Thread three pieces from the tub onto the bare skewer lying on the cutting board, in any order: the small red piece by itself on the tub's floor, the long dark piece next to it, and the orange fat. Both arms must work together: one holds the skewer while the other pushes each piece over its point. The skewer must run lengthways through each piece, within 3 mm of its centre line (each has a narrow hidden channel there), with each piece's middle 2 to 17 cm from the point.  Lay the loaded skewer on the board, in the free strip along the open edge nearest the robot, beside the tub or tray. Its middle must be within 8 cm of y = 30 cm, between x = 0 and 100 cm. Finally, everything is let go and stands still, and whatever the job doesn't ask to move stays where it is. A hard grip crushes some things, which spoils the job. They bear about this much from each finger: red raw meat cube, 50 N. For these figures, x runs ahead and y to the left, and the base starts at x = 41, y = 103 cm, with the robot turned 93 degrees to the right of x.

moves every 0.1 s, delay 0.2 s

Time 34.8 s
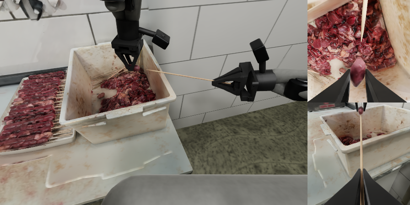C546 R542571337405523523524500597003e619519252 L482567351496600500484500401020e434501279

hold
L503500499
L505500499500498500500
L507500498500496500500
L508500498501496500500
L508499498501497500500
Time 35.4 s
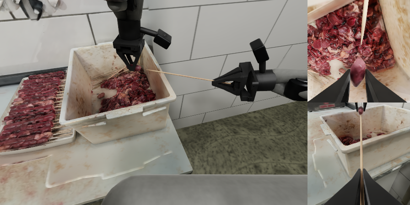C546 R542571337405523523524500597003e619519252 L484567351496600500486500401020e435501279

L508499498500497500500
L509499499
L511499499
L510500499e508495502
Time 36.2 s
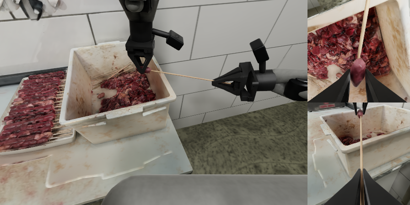C546 R542571337405523523524500597003e619519252 L491568348496600500490500400020e439499282

L523500495
L526500495
L528499496
L530499495
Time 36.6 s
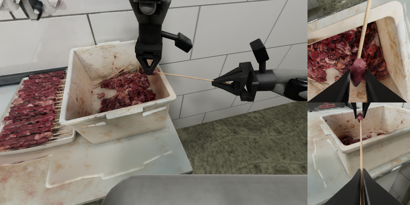C546 R542571337405523523524500597003e619519252 L497569347495600500492500400020e443499285

L530499494
L529499493
L529500493
L528500494
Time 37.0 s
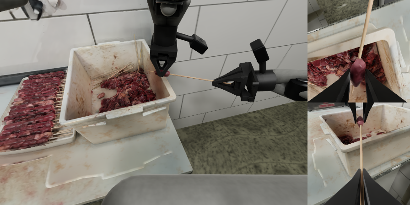C546 R543571337406524523524500597003e619519252 L506569345495600501492500400020e448500289

L527500495
L520499496
L516500496
L513499498
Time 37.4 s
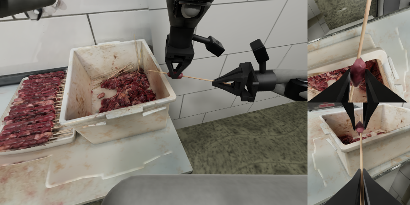C546 R543571337406524523524500597003e619519252 L516569342495600501491500400020e454500292

L513499498
L512499498
L510499499
L507499499
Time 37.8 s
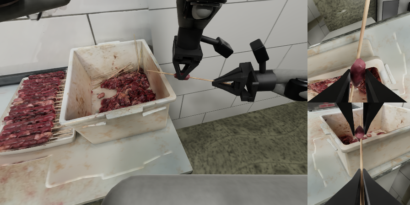C546 R542571337406524523524500597003e619519252 L520569341495600501491500400020e457500294

L506499499
L507499500
L508500499
L507500499
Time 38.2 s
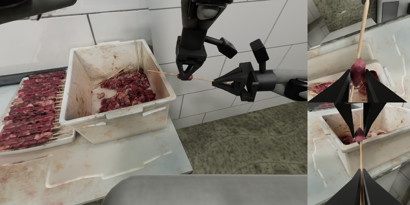C546 R542571337406523523524500597003e619519252 L522569341495600501491500400020e458501294

L505499500
L503499500
hold
hold
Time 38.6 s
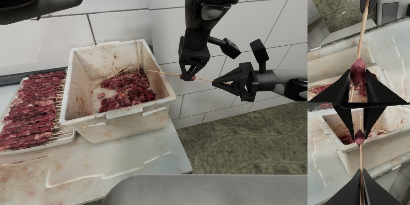C546 R542571337406523523524500597003e619519252 L524569340495600501490500400020e459501295

hold
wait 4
L500500503
L501500505
L501500504
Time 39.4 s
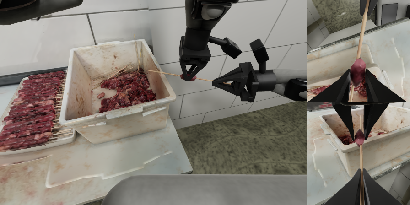C546 R542571337406523523524500597003e619519252 L524569340496600501491500400020e459501295

hold
hold
hold
hold
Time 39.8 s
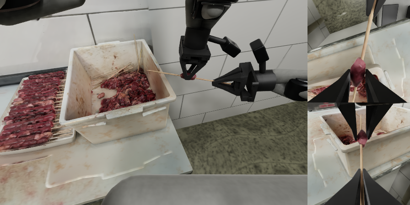C546 R542571337406523523524500597003e619519252 L524569341496600501492500400020e460501296

hold
hold
L499500499
hold
hold
L499500499
L499500498
L499500498
L500500498
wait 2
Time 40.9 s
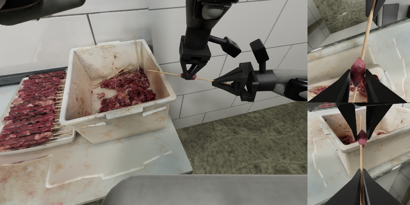C546 R542571337406523523524500597003e619519252 L525569341496600501491501400020e460501296

hold
L500500499
L499500498
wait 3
L500500499
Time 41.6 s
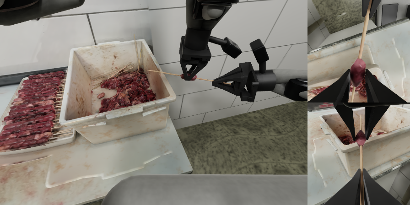C546 R542571337406523523524500597003e619519252 L525569341496600501490500400020e460501295

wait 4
L500500500500500500514
L500500500500500500513
L500500500500500500510
hold
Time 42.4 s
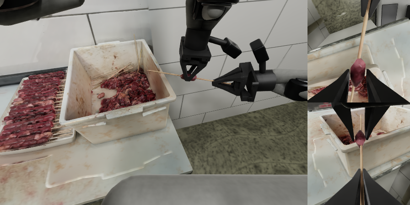C546 R542571337406523523524500597003e619519252 L525569340496600500491500400027e460501295

hold
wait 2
L495494501
L490489503
L476482508501499500500
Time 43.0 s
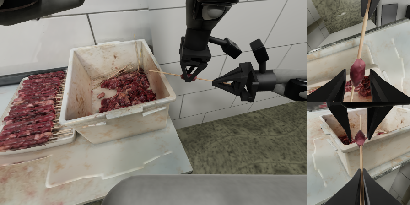C546 R542571337406523523524500597003e619519252 L524569340496600500491500400032e459501295

L465478511500498500500
L452486517500495500500
L446495522501493500500
L442504522500492501500
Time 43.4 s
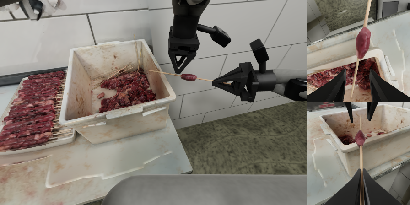C546 R542571337406523523524500597003e619519252 L515562344497600501493501400032e453498290

L442506522499491501500
L444505522499492500500
L443504522499492500500
L442505521499491500500
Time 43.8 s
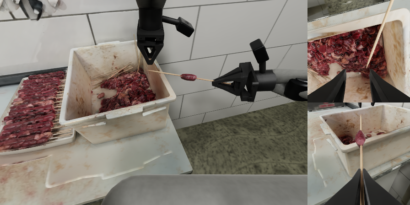C546 R542571337406523523524500597003e619519252 L494561353496600502503502400032e444498285

L443506520499491500500
L445508519498492500500
L446508519498492500500
L451514518499491500500
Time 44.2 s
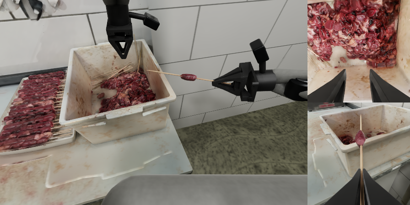C546 R542571337406523523524500597003e619519252 L473562363497600502514502401032e439500283

L458518516500490499500
L465527514499488499500e501512510
L468533513500487500500e502514512
L476542510500486500500
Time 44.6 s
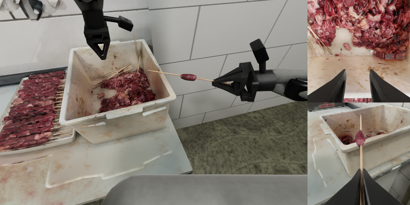C546 R542571337406523523524500597003e619519252 L454568370498600500529501404032e436505284

L486551506498486499500
L490557504498485498500
L491557505500483499500
L494555503499484499500
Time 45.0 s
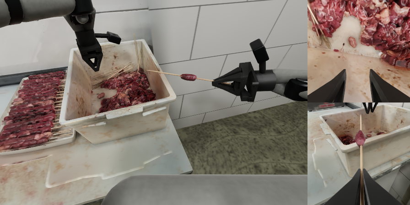C546 R542571337406523523524500597003e619519252 L444584374499600500548501412032e436512289

L496552502499486499500
L497541502499489499500
L498533501499491499500
L499522502500494499500
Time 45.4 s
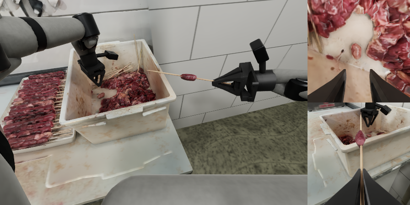C546 R542571337406523523524500597003e619519252 L441604375500600500566500425032e437524295

L501514501500497499500
L501507501
L501503501
L501501501
